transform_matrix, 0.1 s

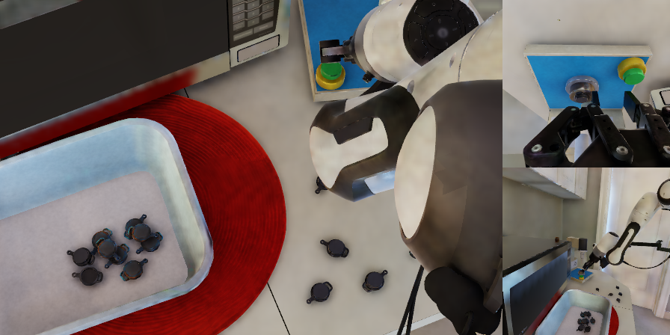R 723 -243 85, 55 -10 -83, 20 98 1, 37. Camera 162 90 954, 45 -14 -88, -31 -95 0
matrix: -0.814 0.198 0.546 0.723 0.169 0.980 -0.104 -0.243 -0.556 0.007 -0.831 0.085; gripper: 0.037

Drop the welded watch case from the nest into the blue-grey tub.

matrix: -0.785 0.147 0.602 0.714 0.114 0.989 -0.092 -0.261 -0.609 -0.003 -0.793 0.089
